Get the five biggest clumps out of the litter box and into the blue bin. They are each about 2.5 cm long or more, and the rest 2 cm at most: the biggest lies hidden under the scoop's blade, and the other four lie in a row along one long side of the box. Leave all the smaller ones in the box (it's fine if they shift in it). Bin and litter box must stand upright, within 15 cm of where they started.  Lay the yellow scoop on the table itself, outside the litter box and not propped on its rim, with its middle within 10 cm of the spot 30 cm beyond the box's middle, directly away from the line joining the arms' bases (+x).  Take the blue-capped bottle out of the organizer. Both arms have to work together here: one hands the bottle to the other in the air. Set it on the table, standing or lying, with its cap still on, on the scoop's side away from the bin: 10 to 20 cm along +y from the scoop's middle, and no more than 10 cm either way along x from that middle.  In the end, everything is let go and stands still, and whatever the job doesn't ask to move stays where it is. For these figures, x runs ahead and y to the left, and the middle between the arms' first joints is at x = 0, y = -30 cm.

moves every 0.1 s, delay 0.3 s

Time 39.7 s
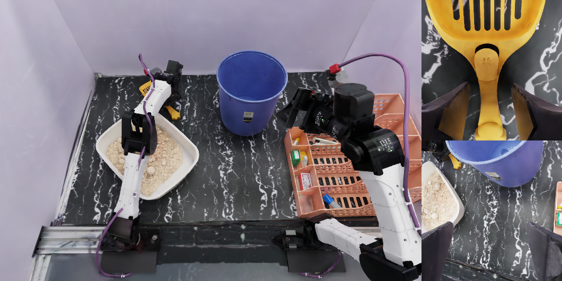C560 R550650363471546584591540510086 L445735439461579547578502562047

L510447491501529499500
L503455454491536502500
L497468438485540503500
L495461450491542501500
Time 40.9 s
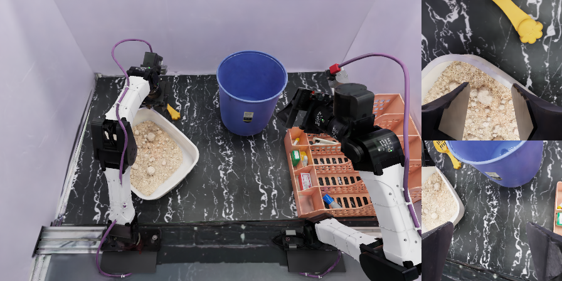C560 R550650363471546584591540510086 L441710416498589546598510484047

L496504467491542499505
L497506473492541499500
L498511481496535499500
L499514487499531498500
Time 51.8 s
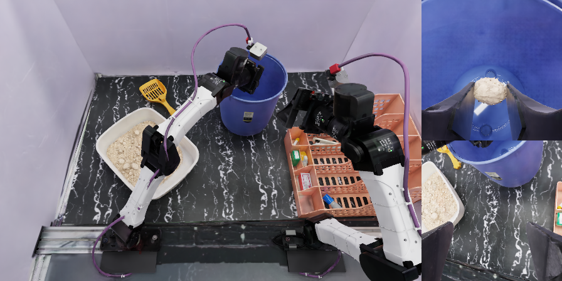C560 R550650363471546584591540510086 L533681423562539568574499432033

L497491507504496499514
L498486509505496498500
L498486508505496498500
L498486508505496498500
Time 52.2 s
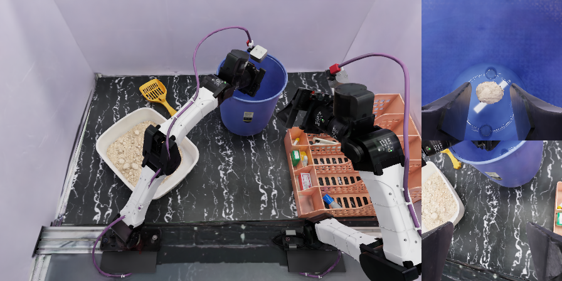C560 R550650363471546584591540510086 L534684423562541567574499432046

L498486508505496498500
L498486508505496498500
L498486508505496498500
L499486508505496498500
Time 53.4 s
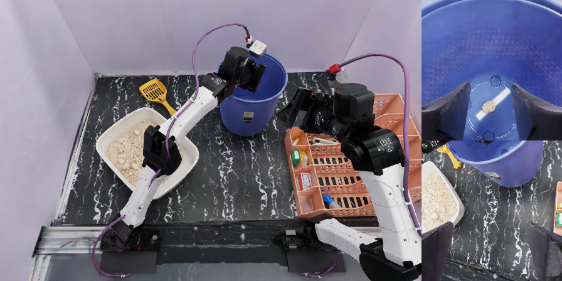C560 R550650363471546584591540510086 L533680426560536572576501436046

L500505498
L500504498
L500503498
L500502499
hold
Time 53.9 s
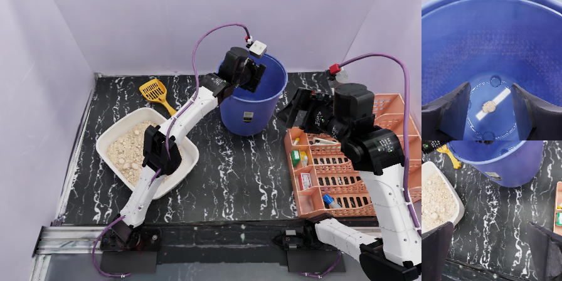C560 R550650363471546584591540510086 L533680426560536572576501436046

hold
hold
L500469499507501495500
L500439498515502489500
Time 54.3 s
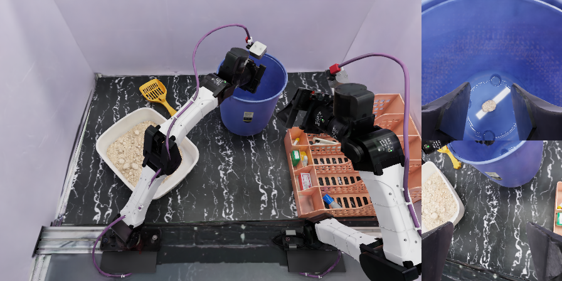C560 R550650363471546584591540510086 L533681426560536571576501436046

L478438484510498491493
L456437468504495493493
L438427458502493493494
L432419459503491490500
L423442462500489492500
L415474463494487496500
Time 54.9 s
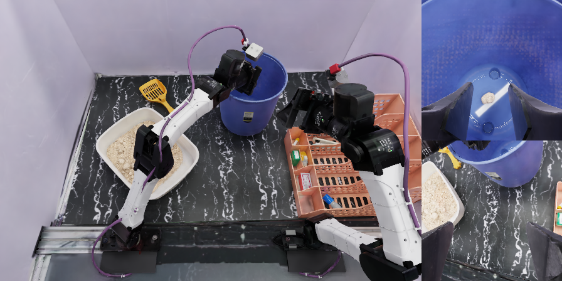C560 R550650363471546584591540510086 L528677419560536571577500436040

L413501462489487500500
L415510461487488501500
L418508460488489500500
L419505458489489499500
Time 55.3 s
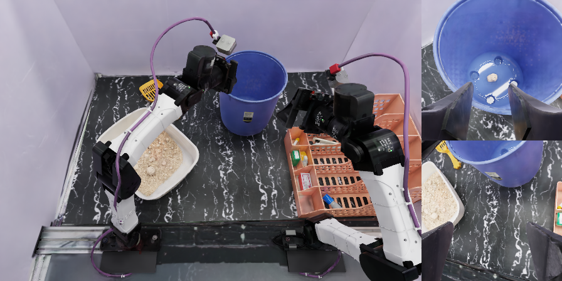C560 R550650363471546584591540510086 L507659405556532577582494443039

L421508458490489498500
L422514458490489498500
L418533457484480498500
L413548456478472499500
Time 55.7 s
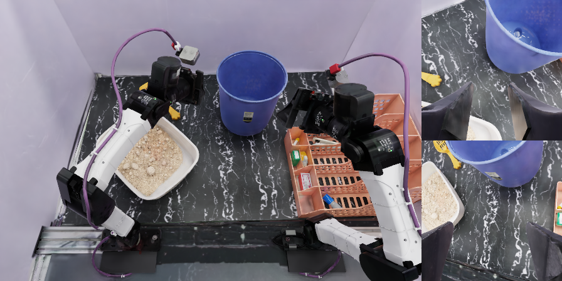C560 R550650363471546584591540510086 L481661394545540580589489455039

L426550460475469498500
L439545466475468498500
L452540473476468497500
L455541476476467497500
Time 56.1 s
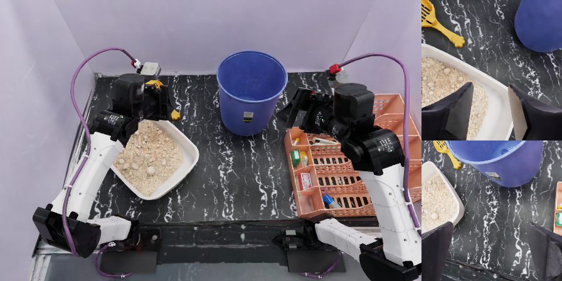C560 R550650363471546584591540510086 L456668382529550582596482476039

L455545477476465497500
L456549478476465498500
L458555479475465498500
L460559480474465498500
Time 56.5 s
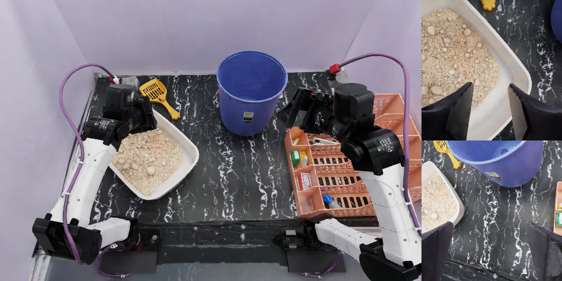C560 R550650363471546584591540510086 L444678375509565575597477508039

L461561480474466499500
L462562479474466499500
L464559483477470500500
L466555488480474500500
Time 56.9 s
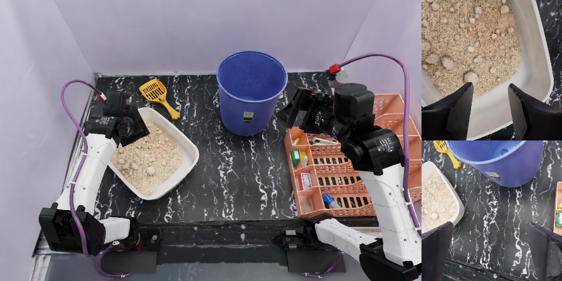C560 R550650363471546584591540510086 L434693371491581558588479542039

L472548491484481501500
L477544492488486501500
L484535488490491502500
L488529484491494502500
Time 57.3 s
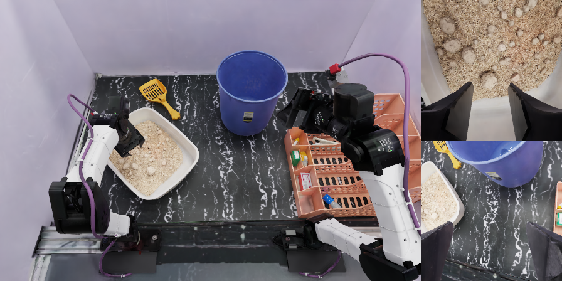C560 R550650363471546584591540510086 L425712368480593532571492569039

L490518486493496502500
L490511490495497503500
L490505493496497503500
L491504494497498503500
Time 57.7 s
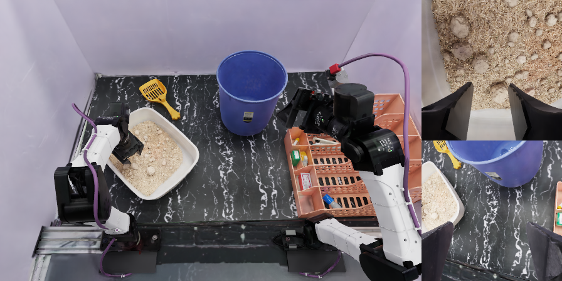C560 R550650363471546584591540510086 L423721366479595524568496573039

L491504493496498502500
L491504492496498502500
L492504492496498502500
L495503493496499502500
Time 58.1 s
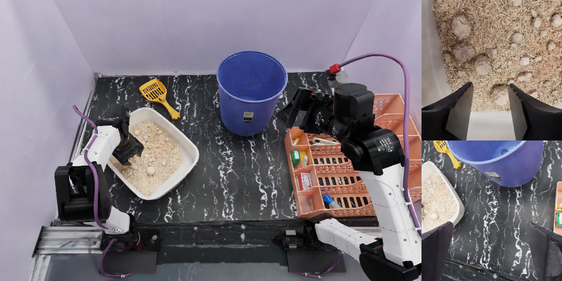C560 R550650363471546584591540510086 L422722365478595524567497574039

L498502494497500501500
L500501495
L500500497
L501500498
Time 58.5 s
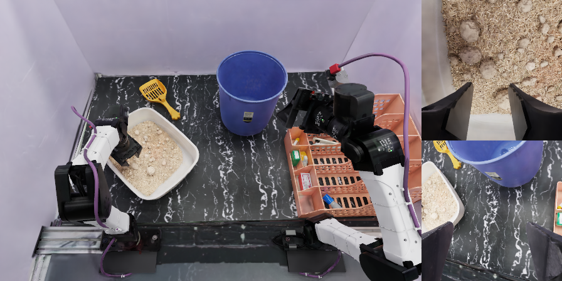C560 R550650363471546584591540510086 L420723364476595521566500575039

hold
hold
hold
hold
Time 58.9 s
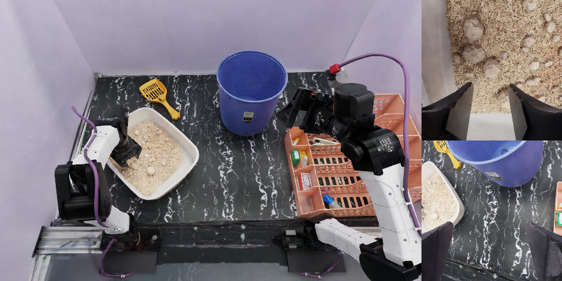C560 R550650363471546584591540510086 L420723364476595520566501575039

L500507508504500500500
L500513515507500500500
L501521513506500500500
L502524511504500500500
L502522505502500500500
L503519501500500500500
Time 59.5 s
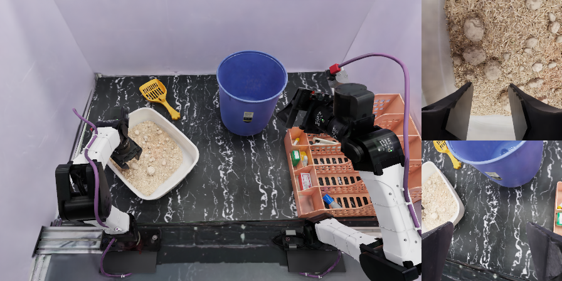C560 R550650363471546584591540510086 L421725363476595520566501575039

L502511503
L502505505
L501504504501500500491
L502503503501500500491
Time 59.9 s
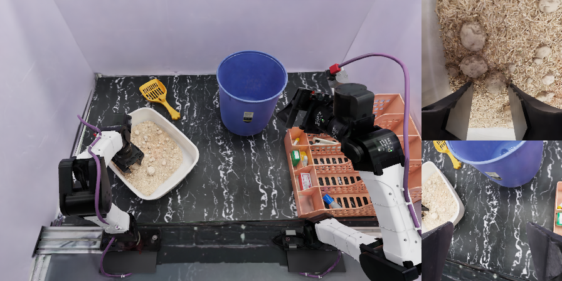C560 R550650363471546584591540510086 L421732362476595519566502575039

L502503503501500500493
L502502503
L501501504
L501500504
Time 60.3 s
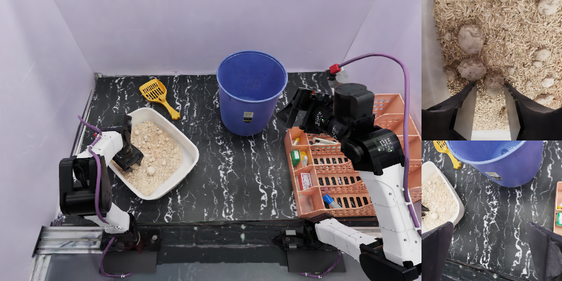C560 R550650363471546584591540510086 L421733362476595519566501575031

L501499504501500500469
L501499502500500500469
L501499502500500500480
L501499502500500500482
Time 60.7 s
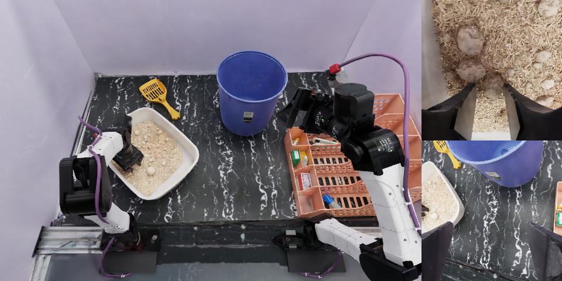C560 R550650363471546584591540510086 L421733363476595520565501576020

L501499501500500500482
L501499501500500500482
L501499502
L501498502
